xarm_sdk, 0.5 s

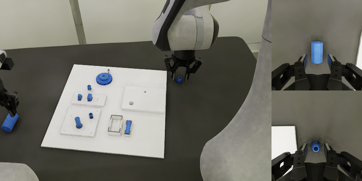R 503 -267 32, 0 1 -100, -27 -96 0, 37. L 393 341 74, -1 2 -100, -25 -97 -2, 46. Camera -151 5 702, 67 -10 -74, -15 -99 0
right.set_servo_cartesian([503.4, -267.1, 32.0, -179.7, 0.2, -15.5])
right.set_gripper_position(372)
left.set_servo_cartesian([393.5, 341.2, 74.2, -179.0, 0.8, -14.4])
left.set_gripper_position(458)

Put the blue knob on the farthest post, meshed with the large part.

right.set_servo_cartesian([503.5, -267.1, 32.2, -179.8, 0.2, -15.6])
right.set_gripper_position(373)
left.set_servo_cartesian([394.8, 342.2, 59.9, -180.0, 0.4, -14.9])
